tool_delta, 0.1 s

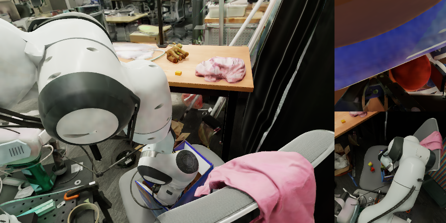R -54 742 484, -24 91 33, 93 12 34, 62. Camera 424, -4 57 82, 100 7 0

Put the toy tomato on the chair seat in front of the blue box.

R503498491500497489460
